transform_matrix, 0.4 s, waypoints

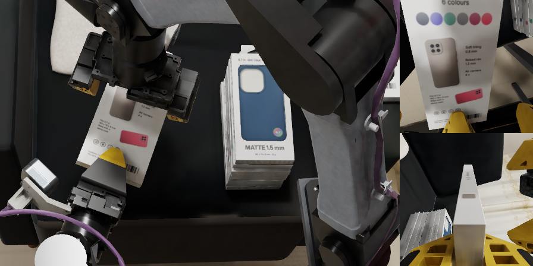R -256 388 218, 37 93 -1, 16 -5 99, 15. L -224 445 280, -1 -2 -100, 93 -37 0, 92. Camera -276 10 1229, 13 37 -92, 99 -9 10
right matrix: -0.916 0.156 0.371 -0.256 0.368 -0.047 0.929 0.388 0.162 0.987 -0.014 0.218; gripper: 0.015
left matrix: 0.370 0.929 -0.008 -0.224 0.929 -0.370 -0.024 0.445 -0.025 0.001 -1.000 0.280; gripper: 0.092

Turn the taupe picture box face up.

right matrix: -0.788 0.493 0.367 -0.256 0.317 -0.186 0.930 0.387 0.527 0.850 -0.010 0.219; gripper: 0.000
left matrix: 0.370 0.929 0.001 -0.222 0.929 -0.370 -0.007 0.461 -0.006 0.004 -1.000 0.297; gripper: 0.093
